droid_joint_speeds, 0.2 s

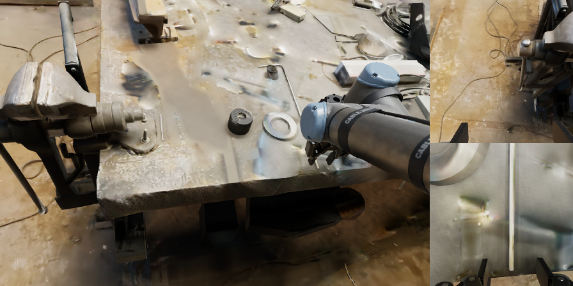R joints -102 -97 -123 -54 90 -1, 399 -534 25, -6 1 -100, -21 -98 0, 55. L joints -43 -53 -111 -85 70 41, 374 379 375, 48 1 -88, 2 -100 0, 88. Camera 75 -2 712, 52 -29 -80, -30 -94 15

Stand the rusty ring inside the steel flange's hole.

[0.00, 0.06, 0.07, -0.15, 0.00, 0.00, 0.25, 0.00, 0.00, 0.00, 0.00, 0.00, 0.00, 0.00]
